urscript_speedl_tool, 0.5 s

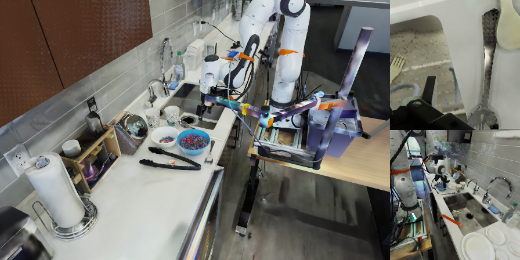R 51 761 1126, -7 100 3, -57 -1 -82, 88. Camera 868, 0 60 80, 100 0 0

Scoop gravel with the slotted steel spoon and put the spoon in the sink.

speedl(in_tool([0.001, 0.015, 0.031, 0.03, -0.04, -0.01]), a=5)
rq_move(1)
